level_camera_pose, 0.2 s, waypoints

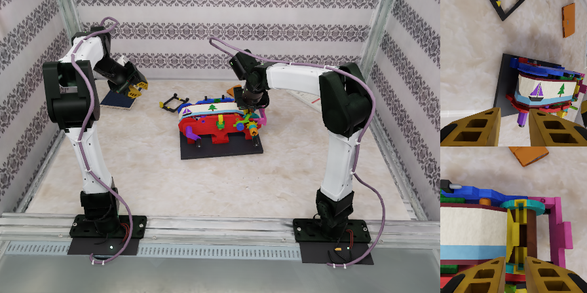R 89 669 907, -5 80 60, 99 -4 13, 14. L -248 621 919, 53 78 34, 74 -62 27, 20. Camera 820, 0 69 73, 100 0 0
R522667477495580560599496513014 L438655480553578534574438527020

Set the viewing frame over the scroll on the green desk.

R522667477495579561599496513012 L438655480553578534574438526020
